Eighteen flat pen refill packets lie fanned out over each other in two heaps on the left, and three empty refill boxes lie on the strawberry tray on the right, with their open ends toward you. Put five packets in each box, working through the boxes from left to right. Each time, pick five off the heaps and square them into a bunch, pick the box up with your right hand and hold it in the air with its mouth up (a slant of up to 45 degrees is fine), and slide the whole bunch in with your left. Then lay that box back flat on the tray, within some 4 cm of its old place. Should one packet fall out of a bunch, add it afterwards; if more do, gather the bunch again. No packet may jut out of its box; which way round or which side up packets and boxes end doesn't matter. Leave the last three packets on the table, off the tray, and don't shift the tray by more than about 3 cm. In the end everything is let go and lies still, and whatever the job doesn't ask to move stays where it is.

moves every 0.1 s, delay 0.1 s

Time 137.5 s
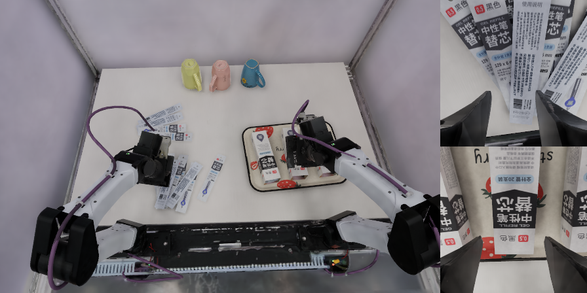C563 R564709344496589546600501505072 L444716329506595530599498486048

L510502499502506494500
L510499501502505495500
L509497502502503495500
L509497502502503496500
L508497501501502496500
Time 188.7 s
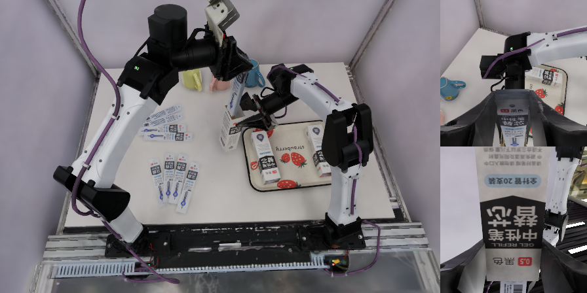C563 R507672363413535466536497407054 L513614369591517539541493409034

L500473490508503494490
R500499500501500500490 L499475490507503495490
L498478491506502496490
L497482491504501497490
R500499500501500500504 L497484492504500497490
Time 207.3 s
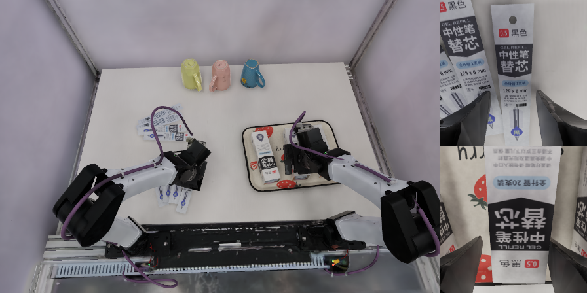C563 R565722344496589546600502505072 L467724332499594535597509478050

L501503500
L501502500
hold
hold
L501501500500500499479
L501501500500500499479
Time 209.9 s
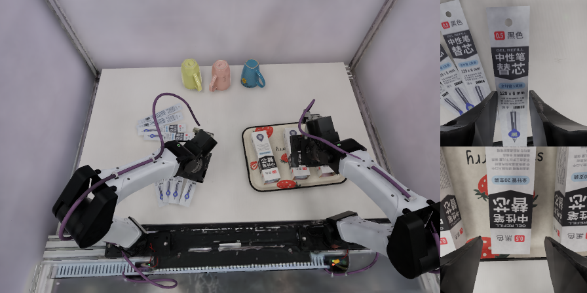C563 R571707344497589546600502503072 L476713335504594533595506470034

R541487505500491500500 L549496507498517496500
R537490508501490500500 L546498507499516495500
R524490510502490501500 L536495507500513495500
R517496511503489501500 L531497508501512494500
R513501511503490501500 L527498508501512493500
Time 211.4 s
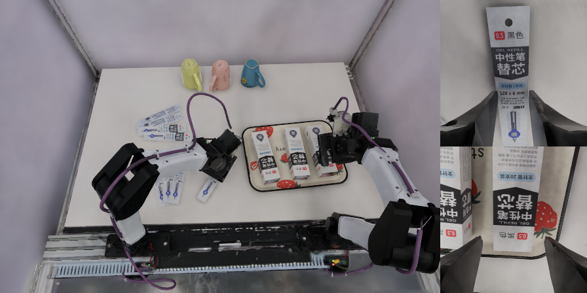C563 R590709347491589545599502515072 L493723339513595528586503450034

R500500502 L509497500501504497500
L509495500501504497500
L508494500501504497500
L508495500501504497500
L508495500501503497500
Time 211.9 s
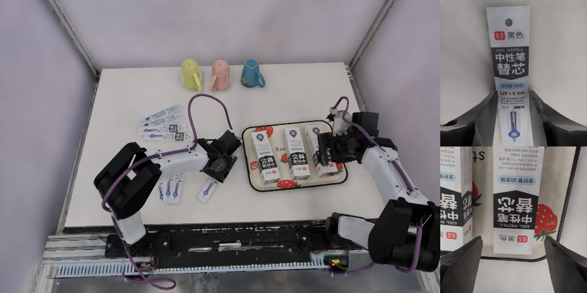C563 R590709347491589545599503515072 L494724339514595528586502448034

L506495500500502497500
L504495501
L503495501
L502495502
L501495503
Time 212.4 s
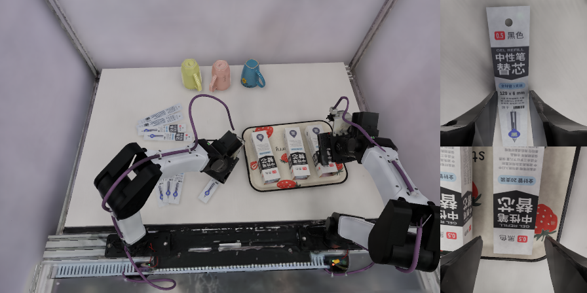C563 R590709347491589545599503515072 L495724338517595527584501446034

L501495503
L501496503
L501496503
L501496502
L501497502
L501498501
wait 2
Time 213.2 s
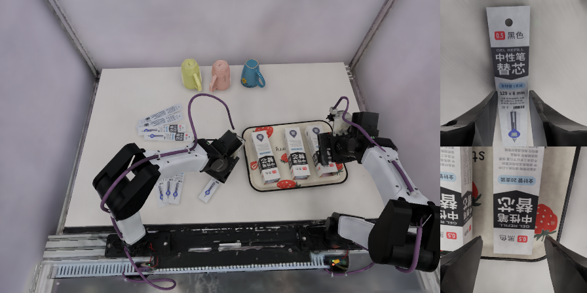C563 R590709347491589545599503515072 L495723339518594528584500446034

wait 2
L500500500500500501515
L500500500500500501515
L499500500500500501513
L498502499
L497503498
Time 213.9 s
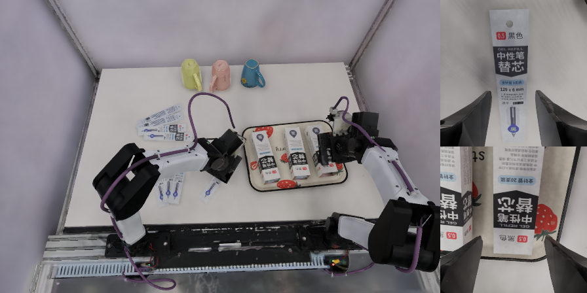C563 R590709347491589545599503515072 L496722339518594528584500446048

L497502498
L497502498
L498502498
L498502498
L499502499
L499502499
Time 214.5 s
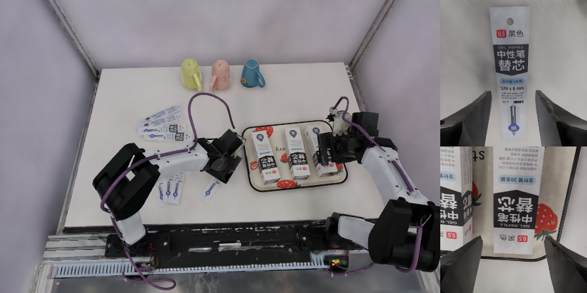C563 R590709347491589545599503515072 L495723339517595528584500446048

L499502499
L499502499
L499502500
L499502500
L499502499
L500502499
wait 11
L500481500
L500462500
L493458510501508500500
L489457521503515498500
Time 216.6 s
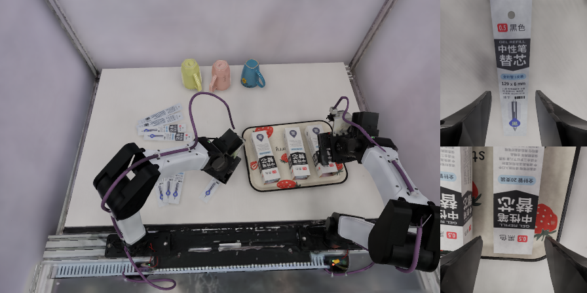C563 R590709347491589545599503515072 L495719339516595526584501446048

L480468529503522498500
L473479533502526500500
L474486535502529500500
L477487535503532499500
L479491536503533499500
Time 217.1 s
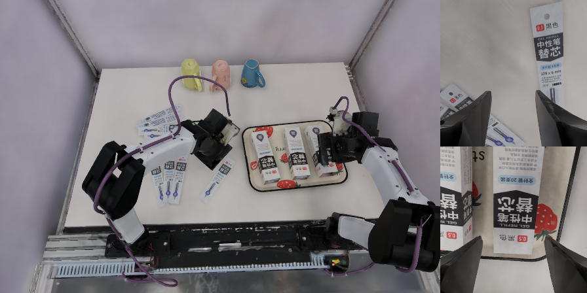C563 R590709347491589545599503515072 L485712351521595524569503428048

L478495536502534499500
L478499536501534499500
L478500536501534499500
L479500535502534499500
L480501533502534498500
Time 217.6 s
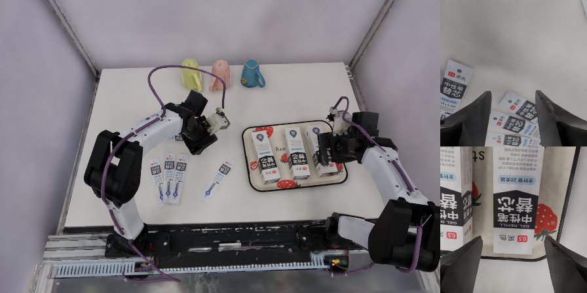C563 R590709347491589545599503515072 L474714366527595518542505409048

L488499522501526498500
L490500519501524498500
L493500515500522498500
L492500517500521497500
L494499513500516497500
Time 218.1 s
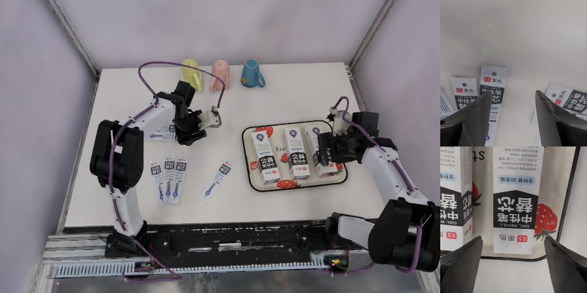C563 R590709347491589545599503515072 L468716375530595511516507402048

L494501509499513497500
L498501506499511497500
L500501506499510497500
L499502507499508497500
L498500506499506497500
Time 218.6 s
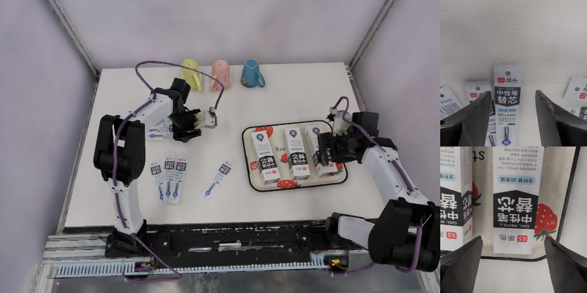C563 R590709347491589545599503515072 L465719378530595508505507400048

L499500507500506496500
L499500506500505496500
L500499505499505496500
L502497504499503496500
L503495503499503496500
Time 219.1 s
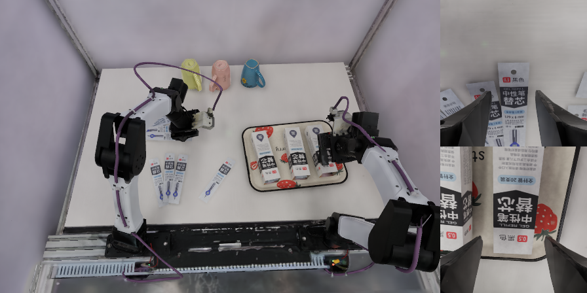C563 R590709347491589545599503515072 L464721380531595507500508400048

L503494500499502497500
L503494500499501497500
L503495500499501497500
L503495500499501497500
L502497499
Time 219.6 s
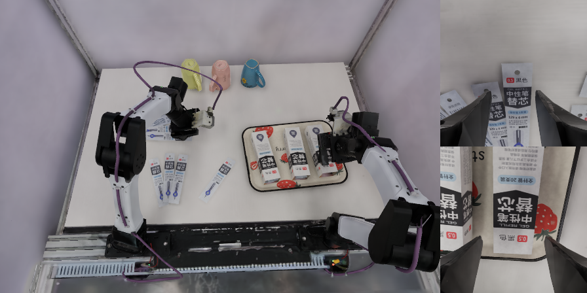C563 R590709347491589545599503515072 L464719381533594507499508400048

hold
hold
hold
hold
hold
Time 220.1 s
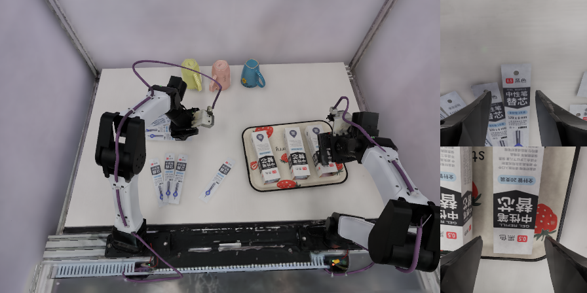C563 R590709347491589545599503515072 L465719380534594506499507400048

L500504500
L499508499
L499510499499499500500
L499512497
L499514497
L499515498
L499514498
L499515498
L499512498
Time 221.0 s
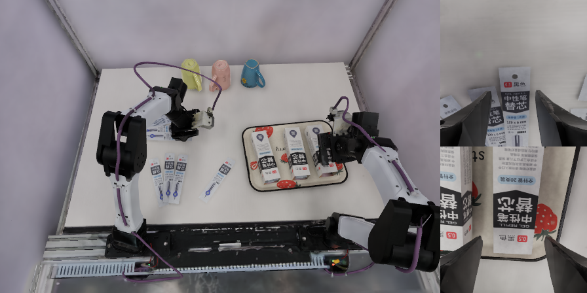C563 R590709347491589545599503515072 L465722380534594505499505400048

L499510498
L499508498
L499508498
L499508498
L499508498
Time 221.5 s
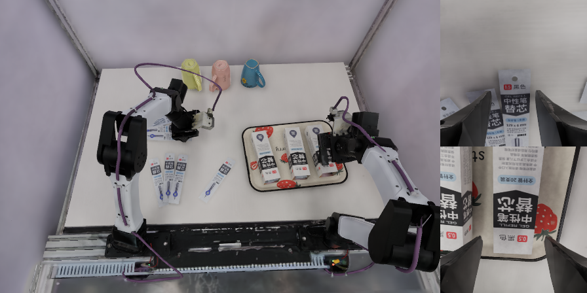C563 R590709347491589545599503515072 L465723380534594505499506400048

L499507498
L499504499
hold
hold
hold
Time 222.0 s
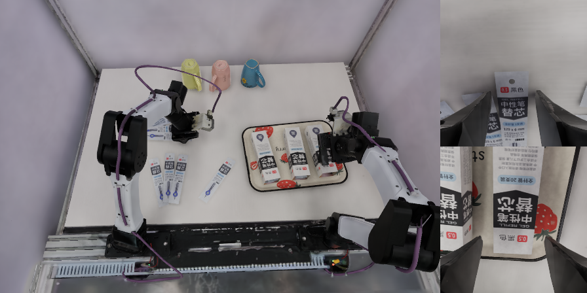C563 R590709347491589545599503515072 L464724380534594504499505400048

hold
L500501500500500501480
L500500500500500501480
L500501499500500501485
L499501497499500501495
L499501497499500501495
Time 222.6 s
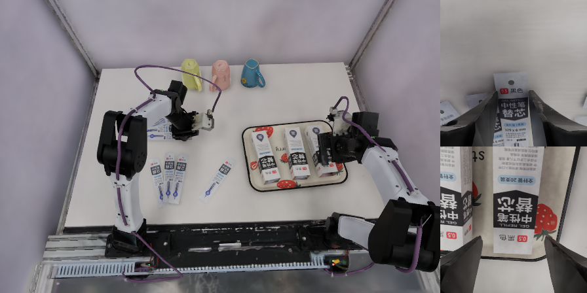C563 R590709347491589545599503515072 L465724380534594506499506400034

L499501497499500501495
L499501497499500501505
L499501497
L499500497
L499500498
L499500498
L498500499
L499500499
hold
L499481499
L498462499
L506456494499493500500
L516451494502486499500
L526455490504480498500
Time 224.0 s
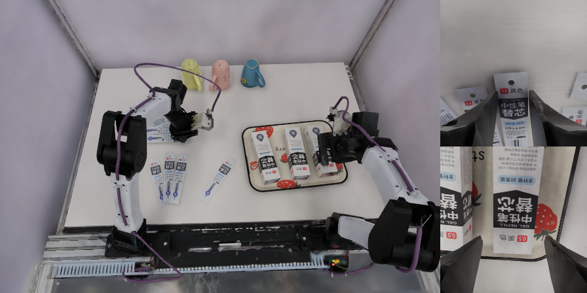C563 R590709347491589545599503515072 L464720377532595502505501400034

L534462485504478498500
L537472480504476497500
L537480480503474497500
L538482483505472497500
L541481487507471496500
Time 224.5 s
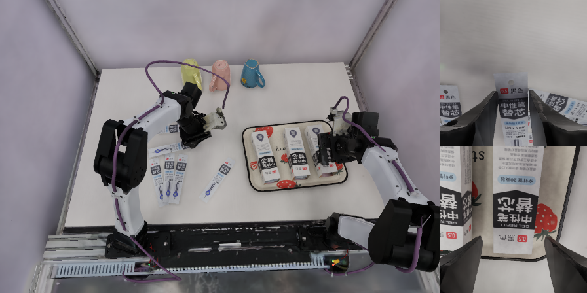C563 R590709347491589545599503515072 L475715366528596506529497404034

L543481488508471496500
L544482488508471495500
L544484489508471495500
L543486489507471494500
L542489490507470494500
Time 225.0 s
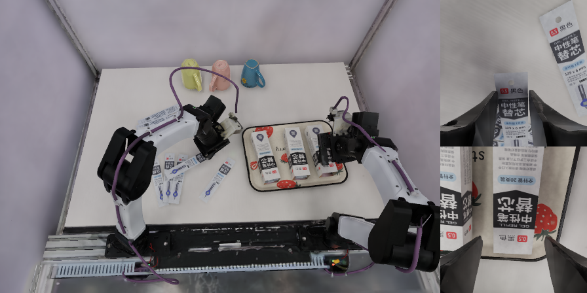C563 R590709347491589545599503515073 L489716355521597513556499417034

L540490492508471494500
L531489499508477494500
L527494502507479494500
L523499505507481494500
L522503505506482495500
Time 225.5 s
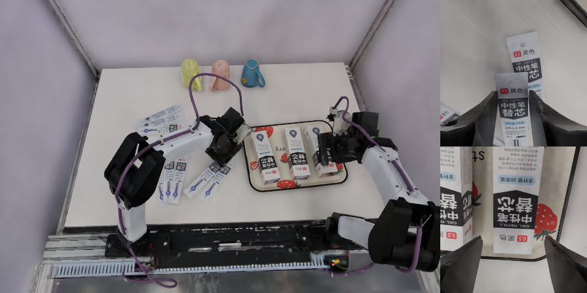C563 R590709347491589545599503515072 L497716349517596520576500435034

L520502505506487495500
L519504508505492495500
L516503512506495495500
L516503513506498496500
L515504513506499496500
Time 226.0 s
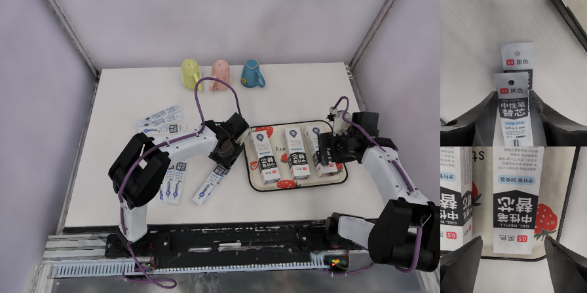C563 R590709347491589545599503515072 L499720348515596523583500444034

L514501512505500496500
L515500512505501496500
L516500511505501496500
L516501512506501496500
L516498512506501495500
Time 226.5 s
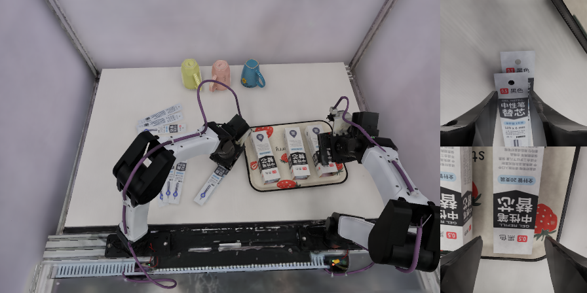C563 R590709347491589545599503515073 L500723349514597522583501445034

L516495512506501495500
L515493511506501495500
L514493510505501495500
L513494510505501496500
L513494510505501496500
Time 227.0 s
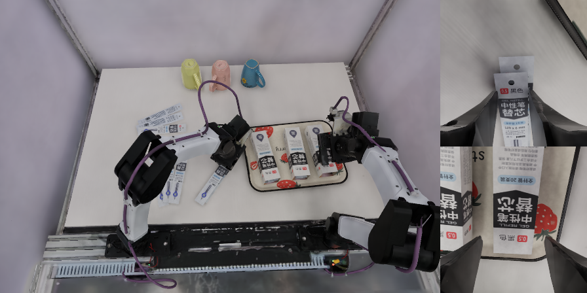C563 R590709347491589545599503515072 L501723349515596523583500445034

L512494509505501496500
L510494508504501497500
L507495507503500498500
L504495505
L503496504
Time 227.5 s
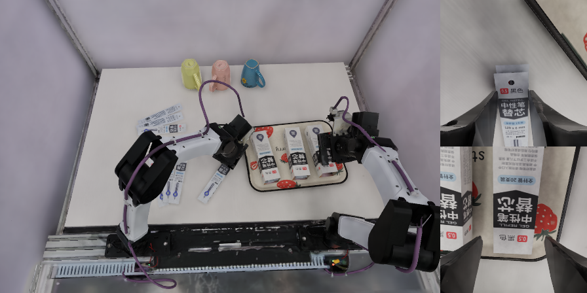C563 R590709347491589545599503515072 L503722351518595527583500444034

L501498502
hold
hold
hold
L500500499500500500516
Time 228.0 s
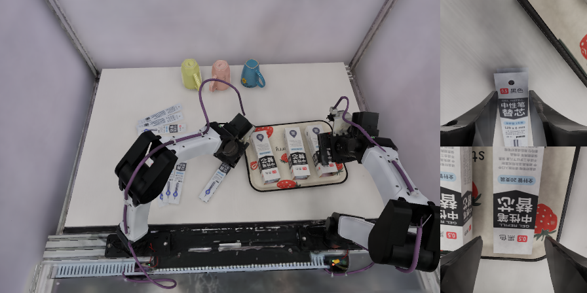C563 R590709347491589545599503515073 L504722352518594528583500444034

L499500499500500500516
L499499499500500500513
hold
L499481499
L500462499
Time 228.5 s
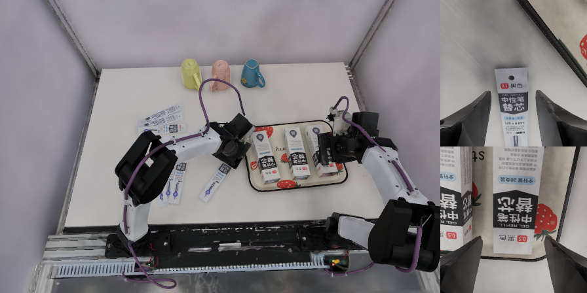C563 R590709347491589545599503515073 L504722352518594528583500444049

L487459496500496501500
L474461493500492501500
L457474487500488502500
L447486485499485504500
L441498484498483505500
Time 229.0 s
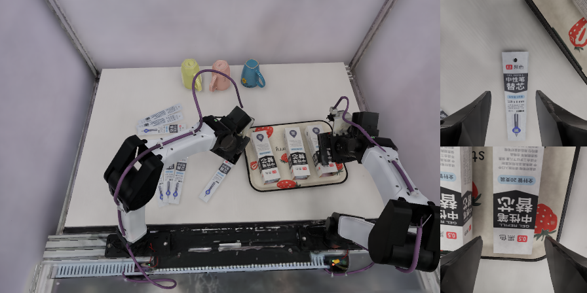C563 R590709347491589545599503515073 L499710350517594531586501449049

L440502486498482505500
L442503487499483504500
L444502488500483503500
L446503489501483503500
L449505490502483503500
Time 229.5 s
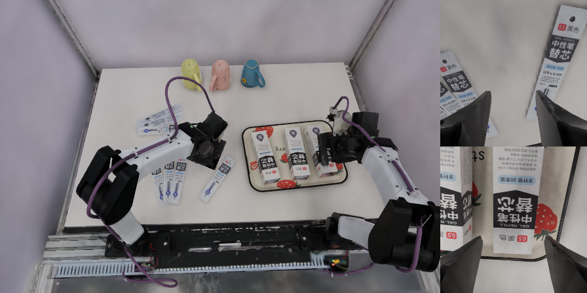C563 R590709347491589545599503515073 L479712345506595531594505467049

L463505493502487502500
L468506495502489501500
L472506496502490501500
L470508495502490501500
L475505496502491501500
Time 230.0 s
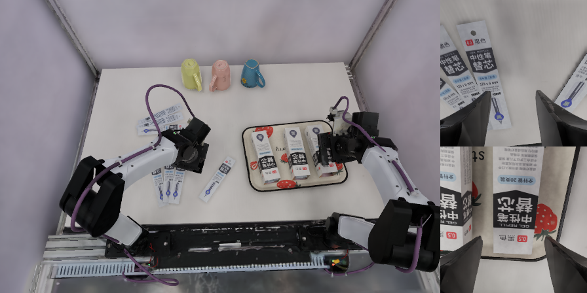C563 R590709347491589545599503515073 L467714341499595532598508479049

L481506497502493500500
L485507498502494500500
L485509498501494500500
L485509498501494500500
L486507498502495500500
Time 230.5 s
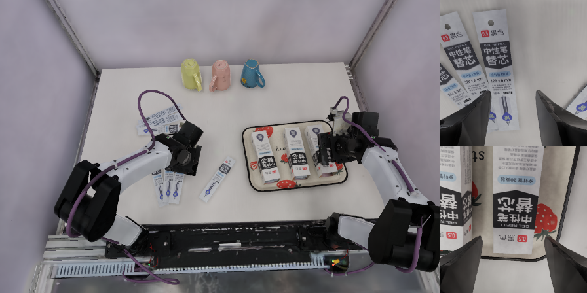C563 R590709347491589545599503515073 L463717340497595532598508485049

L487507498502495500500
L487507497501495500500
L489505499501495500500
L490503499501496500500
L492502498501497500500
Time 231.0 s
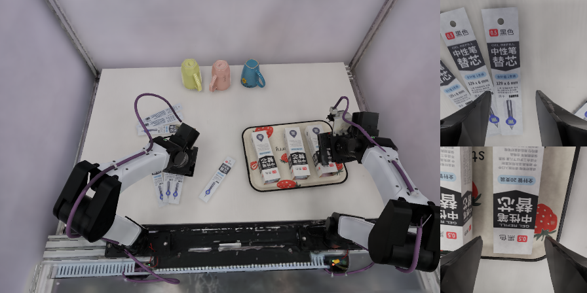C563 R590709347491589545599503515073 L461719340496594533599508487049

L492502497
L492502497
L492502497
L493501498
L496500499
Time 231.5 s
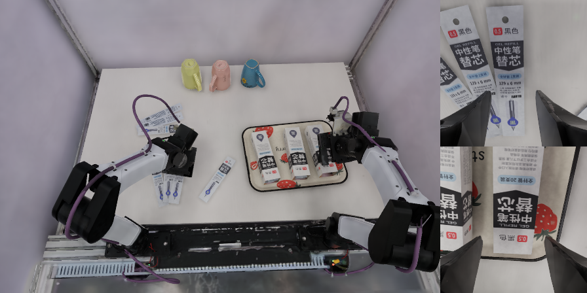C563 R590709347491589545599503515073 L459719340496594533599509489049

hold
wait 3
L499504500
L498508500
L497510500
L498509501
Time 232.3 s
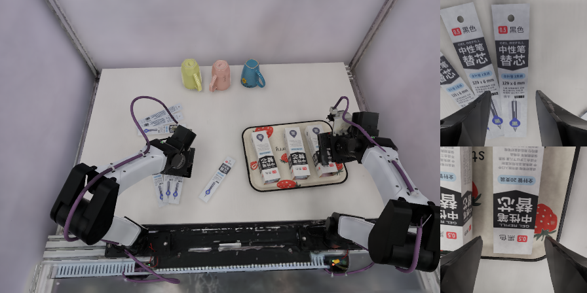C563 R590709347491589545599503515073 L458720339495594534599508490049

L499509501
L501510501
L500511500
L500512499
L500510499
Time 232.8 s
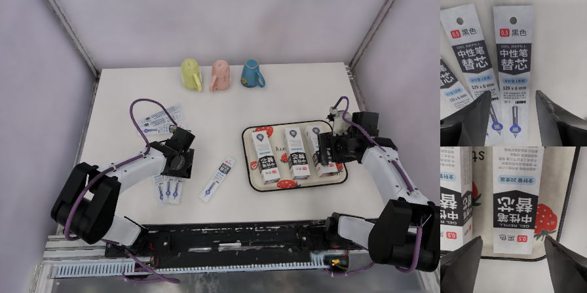C563 R590709347491589545599503515073 L458722340496594535599508491049

L500507499
L500506499
L500505499
L500505499
L499505498
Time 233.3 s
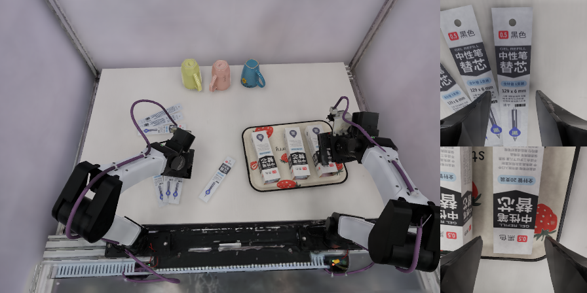C563 R590709347491589545599503515073 L458723340496593535599508491049

L500505498
L500502499
hold
hold
L500500500500500500480
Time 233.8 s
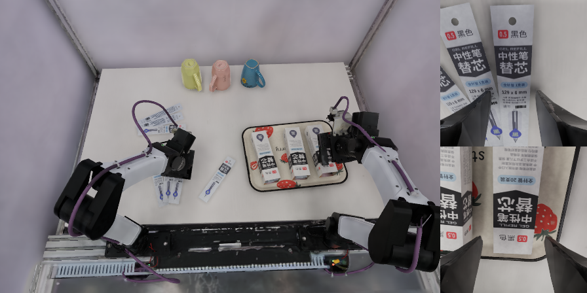C563 R590709347491589545599503515073 L458724340495594534599508491049

L500500500500500500480
L501500500500500500485
L501500500500500500495
L500500500500500500495
L501500500500500500495
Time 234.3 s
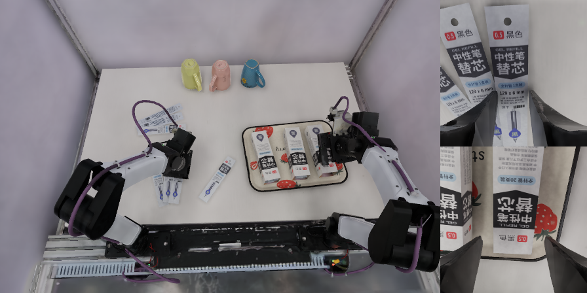C563 R590709347491589545599503515073 L458724340495594534599509490034

L500500500500500500505
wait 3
L500481500
L500462500
L510455499500504499500
L520453499500509497500
L530467494499513498500
L537480488496516499500
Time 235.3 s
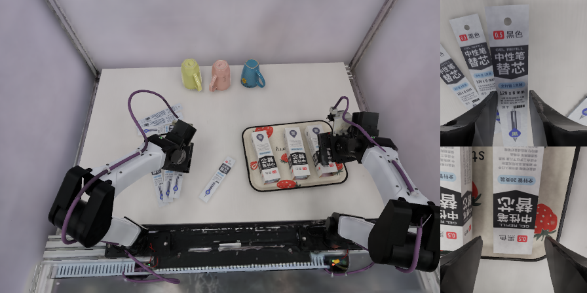C563 R590709347491589545599503515073 L462712342498593536599507486034

L542489487496517499500
L545493489496516498500
L546496490496516498500
L548497492497516497500
L548500493497516496500
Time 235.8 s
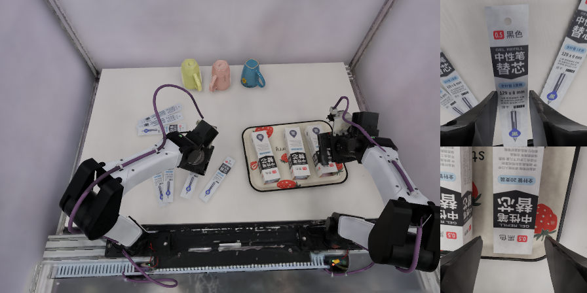C563 R590709347491589545599503515073 L479711340506594533594506465034

L544502494498515496500
L534501496499511496500
L530503499500511495500
L527504501501510495500
L526506502501510495500
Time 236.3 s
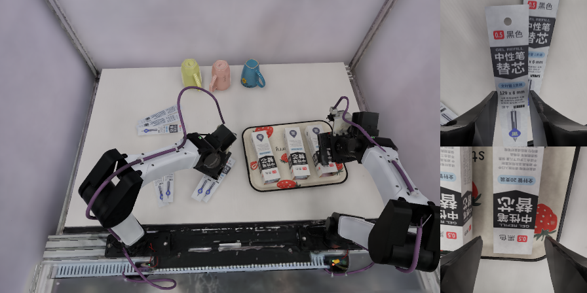C563 R590709347491589545599503515073 L489715338511595528588504453034

L523504502501509495500
L520502503501506494500
L516501503501504495500
L514502502501503495500
L511505501501503496500
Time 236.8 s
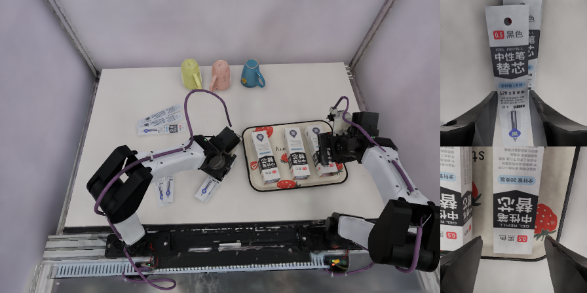C563 R590709347491589545599503515073 L492719339514595528585503448034

L510506500501502497500
L508508498500502497500
L506508497
L505505496
L505502496
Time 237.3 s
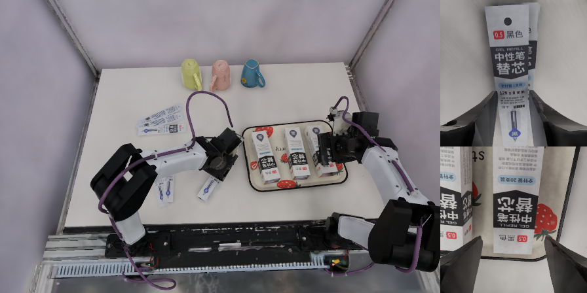C563 R590709347491589545599503515073 L494721340515594529585502447034

L505500496
L505500496
L504501495
L504501496
L502500496
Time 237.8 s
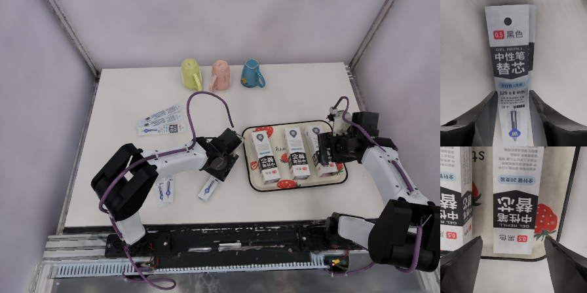C563 R590709347491589545599503515073 L495721339517594529585501447034

L501500498
hold
hold
hold
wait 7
L500498501500500500515
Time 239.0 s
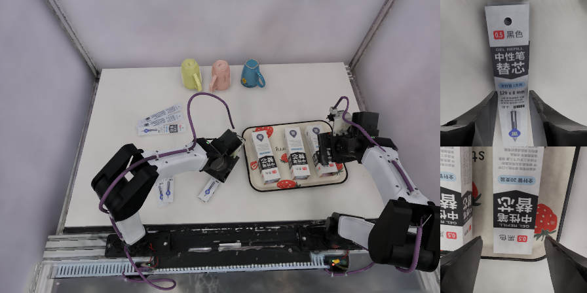C563 R590709347491589545599503515073 L495722339517594528584500446034

L500498501500500500515
L500498501500500500513
L500497501
L500479501
L500461501
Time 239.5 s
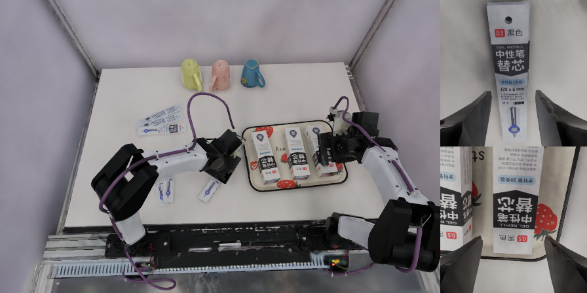C563 R590709347491589545599503515073 L495722339517595528584500446048

L488457504501494501500
L475460508502489500500
L458477508500484502500
L448491509499480504500
L442502509498478505500
